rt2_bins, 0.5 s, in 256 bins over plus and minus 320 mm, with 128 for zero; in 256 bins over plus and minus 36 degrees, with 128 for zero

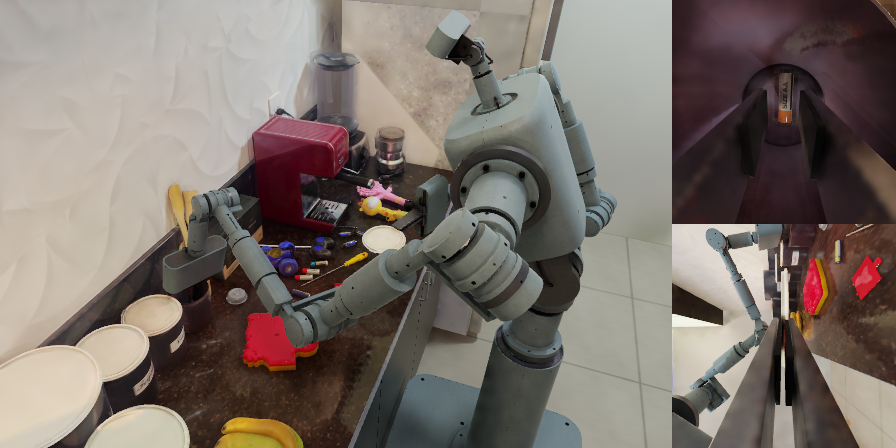R 241 -123 160, 42 90 -8, -3 -7 -100, 2. L 666 233 53, 24 1 -97, -33 -94 -9, 24. Camera -27 995 948, 31 -77 -56, -93 -37 0

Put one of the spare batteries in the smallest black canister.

0 128 128 128 128 128 128 255 119 129 162 129 128 128 149
